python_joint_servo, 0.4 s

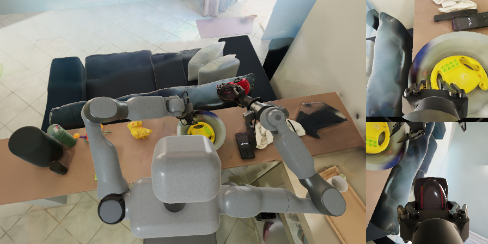R joints 55 -7 -69 121 -5 4 -49, 527 -312 302, 81 30 -51, 38 40 83, 82. L joints 126 80 -83 -93 -89 29 12, 482 -141 85, 19 -48 -86, -98 -6 -19, 34. Camera -98 -22 1190, 46 -3 -89, -6 -100 0
right.servo_j([0.959, -0.123, -1.199, 2.116, -0.090, 0.068, -0.849])
right.gripper.move(0.082)
left.servo_j([2.200, 1.394, -1.449, -1.618, -1.550, 0.498, 0.211])
left.gripper.move(0.034)

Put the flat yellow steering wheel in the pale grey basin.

right.gripper.move(0.041)
left.servo_j([2.014, 1.362, -1.459, -1.657, -1.630, 0.534, 0.317])
left.gripper.move(0.085)
